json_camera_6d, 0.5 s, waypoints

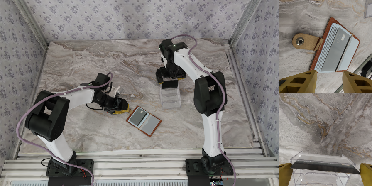R 155 -66 1049, 4 42 91, 98 -21 6, 84. L -71 85 1002, 70 42 57, 70 -30 -64, 29. Camera 970, -1 -50 -87
{"right": {"position": [0.155, -0.066, 1.049], "rotation": [-0.211, -0.883, 0.419, 0.977, -0.206, 0.057], "gripper": 0.084}, "left": {"position": [-0.071, 0.085, 1.002], "rotation": [0.098, -0.857, 0.506, 0.704, -0.300, -0.644], "gripper": 0.029}}

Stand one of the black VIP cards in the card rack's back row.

{"right": {"position": [0.153, -0.064, 1.053], "rotation": [-0.210, -0.889, 0.408, 0.977, -0.204, 0.059], "gripper": 0.081}, "left": {"position": [-0.071, 0.085, 1.001], "rotation": [0.098, -0.857, 0.505, 0.704, -0.299, -0.644], "gripper": 0.028}}
